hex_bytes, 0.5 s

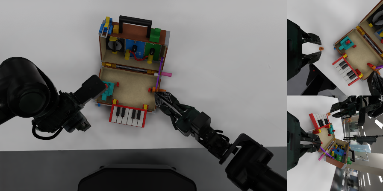R 60 807 144, -68 31 67, 70 -1 71, 0. L -190 810 66, 0 100 2, 67 1 -74, 32. Camera 843, 2 98 17, 100 -2 0

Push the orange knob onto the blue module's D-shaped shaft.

800800800800800800FFF80580682F80E7F8806FFF
